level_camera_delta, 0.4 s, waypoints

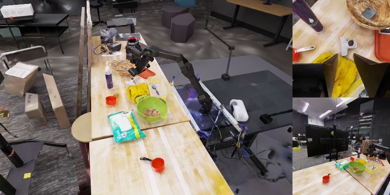R -77 729 1141, -44 87 23, 59 8 81, 35. Camera 831, 0 64 77, 100 0 0

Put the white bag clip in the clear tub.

R480591508497501491504
